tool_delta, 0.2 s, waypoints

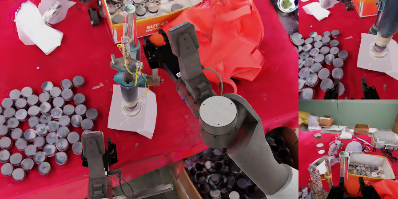R 13 730 484, -45 24 86, 89 0 46, 31. L -131 995 328, -11 53 84, 99 0 13, 45. Camera 1072, 0 91 42, 100 0 0

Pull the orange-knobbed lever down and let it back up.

R497493487500500501469 L500500499500500500501
